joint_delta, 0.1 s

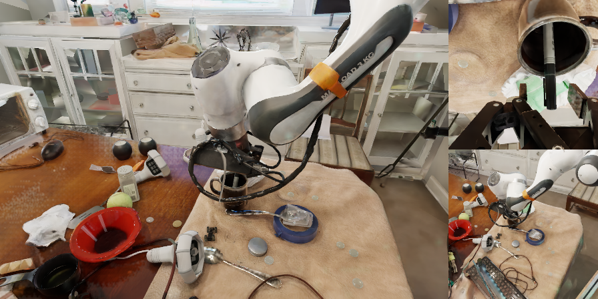R joints -4 33 15 -102 -46 123 119, 649 10 113, 6 -47 -88, 99 16 -2, 48. Camera 383 528 511, 44 -73 -52, -85 -52 0

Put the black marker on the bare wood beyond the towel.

R495498500494500517499501
